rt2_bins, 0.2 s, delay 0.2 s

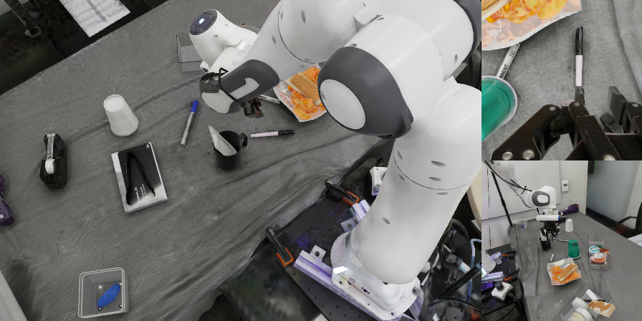R 458 -60 152, -22 -29 -93, -81 58 1, 28. Camera 14 371 1055, 35 -29 -89, -65 -76 -1

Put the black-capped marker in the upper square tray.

0 124 123 110 128 128 128 171
